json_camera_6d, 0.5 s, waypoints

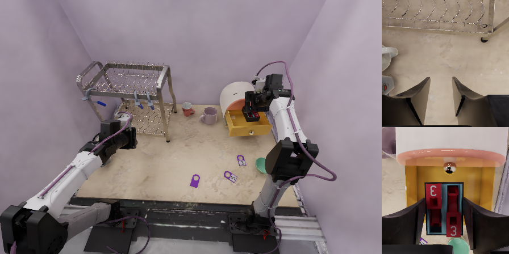R 318 -93 794, -8 -7 99, 100 -6 8, 61. L -300 73 761, 5 -17 98, 100 4 -4, 38. Camera 801, -1 -63 -78
{"right": {"position": [0.318, -0.093, 0.794], "rotation": [-0.051, -0.996, -0.071, 0.995, -0.056, 0.076], "gripper": 0.061}, "left": {"position": [-0.300, 0.073, 0.761], "rotation": [0.033, -0.985, -0.171, 0.998, 0.041, -0.041], "gripper": 0.038}}

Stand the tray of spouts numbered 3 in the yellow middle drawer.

{"right": {"position": [0.327, -0.100, 0.800], "rotation": [-0.043, -0.994, -0.096, 0.998, -0.047, 0.038], "gripper": 0.050}, "left": {"position": [-0.300, 0.073, 0.761], "rotation": [0.034, -0.985, -0.172, 0.998, 0.041, -0.041], "gripper": 0.038}}
